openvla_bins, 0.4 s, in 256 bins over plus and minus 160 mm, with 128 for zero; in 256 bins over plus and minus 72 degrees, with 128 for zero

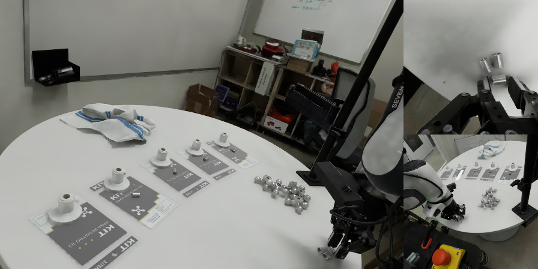R 293 247 596, -26 88 40, 1 -41 91, 29. Camera 403, 25 -88 -41

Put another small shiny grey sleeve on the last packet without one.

128 128 128 128 127 128 0
